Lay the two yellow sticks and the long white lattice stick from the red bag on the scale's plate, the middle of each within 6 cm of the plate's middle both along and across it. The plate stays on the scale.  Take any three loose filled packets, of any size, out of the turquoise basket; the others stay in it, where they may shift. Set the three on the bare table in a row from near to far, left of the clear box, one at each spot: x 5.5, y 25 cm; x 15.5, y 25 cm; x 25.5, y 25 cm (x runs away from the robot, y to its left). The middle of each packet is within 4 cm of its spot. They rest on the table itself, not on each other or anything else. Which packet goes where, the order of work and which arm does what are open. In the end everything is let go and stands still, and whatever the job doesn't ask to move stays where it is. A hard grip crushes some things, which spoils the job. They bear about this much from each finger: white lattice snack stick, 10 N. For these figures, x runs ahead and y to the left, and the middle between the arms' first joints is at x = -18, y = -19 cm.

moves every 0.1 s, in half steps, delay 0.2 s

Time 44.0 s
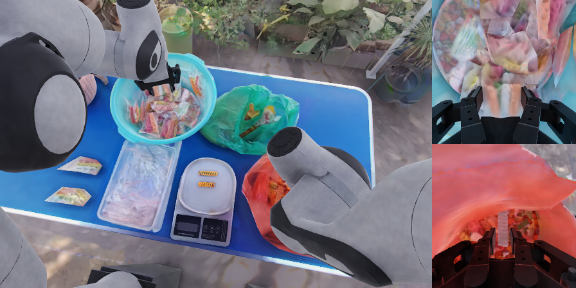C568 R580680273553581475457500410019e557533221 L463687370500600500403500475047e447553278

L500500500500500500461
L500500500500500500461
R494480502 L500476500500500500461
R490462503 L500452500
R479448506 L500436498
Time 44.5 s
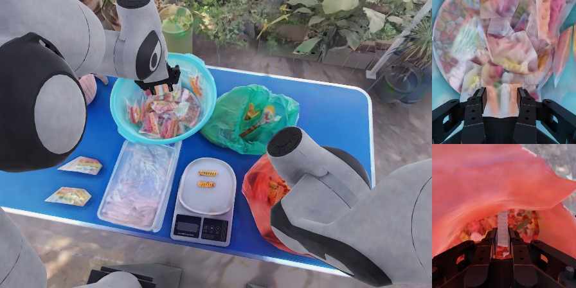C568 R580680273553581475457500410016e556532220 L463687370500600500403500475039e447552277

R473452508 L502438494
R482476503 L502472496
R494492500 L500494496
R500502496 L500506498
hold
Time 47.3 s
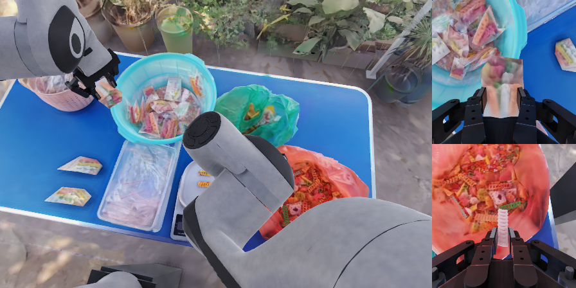C568 R534667280543590488477498403016e547531208 L431656348500600499433500425039e441534247

R439504509501492508500 L447522464502476502490
R439504507502492506500 L450528468500478502490
R441504510502492506500 L460544477500478500490
R441508510502490506500 L471558486500478500490
R443508510502492506500 L479568490500478500490
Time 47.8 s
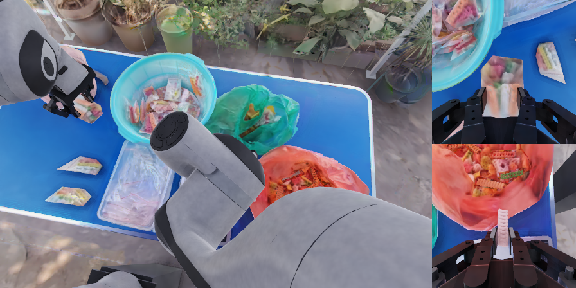C568 R518668283537593493485499401016e545532213 L417661338500600499451500413039e439533243

R443512510502492506500 L486568495502478502490
R445514512504492506500 L490564497502476502490
R447518510504492506500 L496568500500478500490
R469512506 L496542502500488500490
R484520503 L496532506502492500490
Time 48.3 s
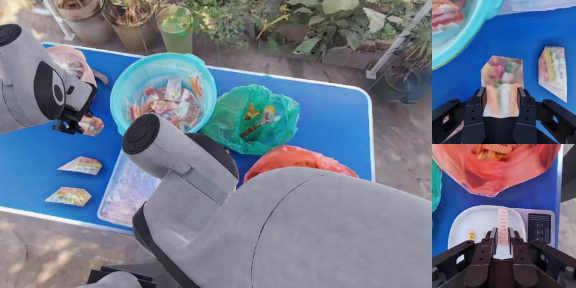C568 R503670285531595497493499400016e544533220 L412678335500600499471499404039e437536253

R490528503 L498530504502492500490
R484534503 L498542500500492500490
R488524505 L500536502
R492514503 L500522506500496502490
R492512501 L500516506
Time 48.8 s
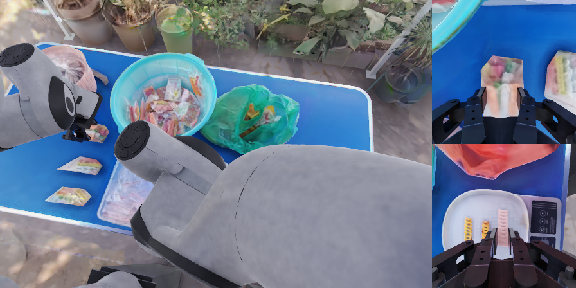C568 R498677286530595498494499400016e543536228 L412688335500600499479499402039e435540261

R492514501 L498518504500496500490
R496512504 L498516502
R498512502 L498514502
R498514500 L500514504
R498514500 L500514504
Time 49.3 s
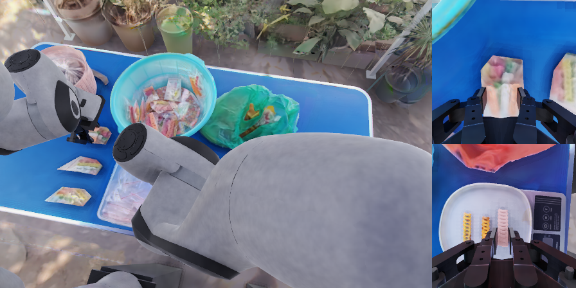C568 R496680287530595498494500400016e542538232 L412693335500600499482499402039e435543265

R500508502 L500508504
L498504504
hold
hold
hold
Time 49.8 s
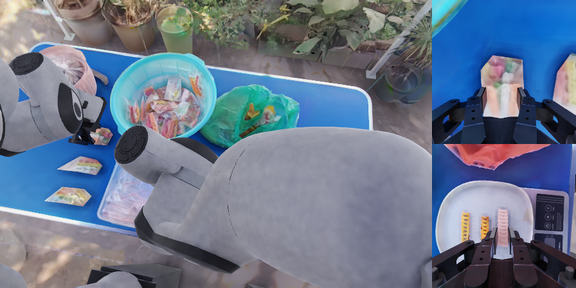C568 R496682287530595498494500400016e542539233 L412695335500600499482499402039e435544266

hold
R500500500500500500510 L500500502502500500525
R500500500500500500510 L500500500502500500525
R500500500500500500507 L500500498500500500525
L500498498500500500519
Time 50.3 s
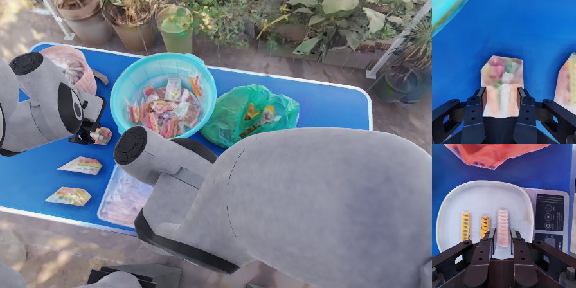C568 R496682287530595498494500400022e542539233 L412695336500600500482500402042e435544266

R500470500 L500468500500500500510
R500440500 L500440500
R500406498501500516500 L496406498
R502398494500500532500 L492396497
R514408495501500536500 L482406499
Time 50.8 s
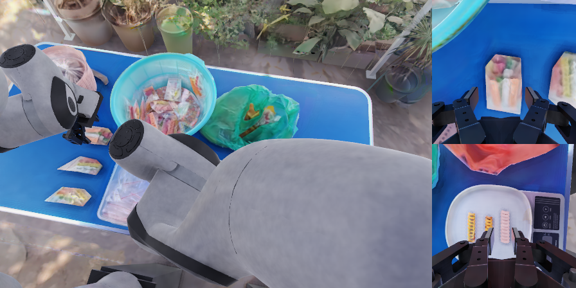C568 R495674287529596499494500400026e542536226 L412686336501600500482500402064e436540261

R513422493500500530500 L476420502
R503442492500498524500 L474446504
R508454497498498520500 L476458502
R506478496499500510500 L486480499
R502494496 L496494498
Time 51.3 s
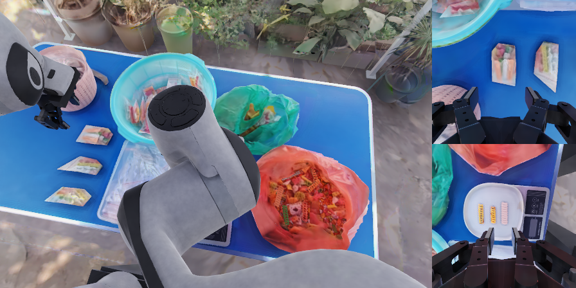C568 R497652287503600500494500400026e546530198 L406665337501600500482500402064e437534246

R496504496
hold
hold
hold
hold
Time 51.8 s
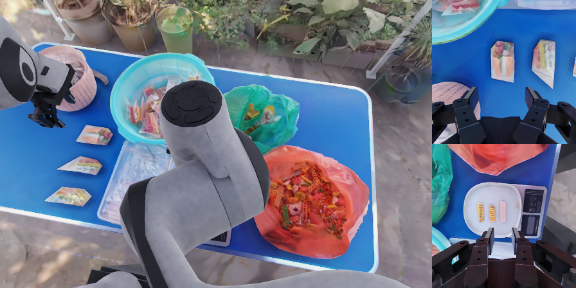C568 R498651286500600500494500400026e547530195 L405663337501600500482500402064e437533245

hold
hold
hold
hold
hold
hold
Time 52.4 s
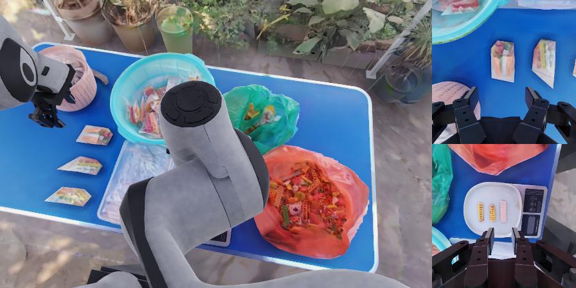C568 R498651286500600500494500400026e546530195 L405663337500600500482500402064e437533245

hold
hold
hold
hold
hold
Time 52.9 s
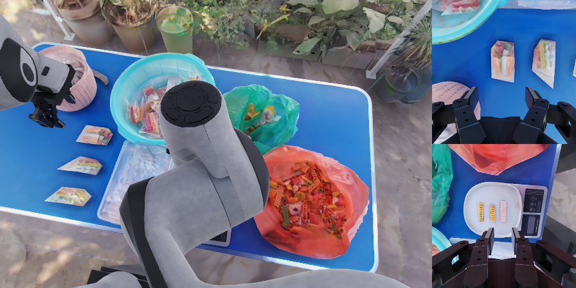C568 R498651287500600500494500400026e546530195 L405663337500600500482500402064e437533245

done
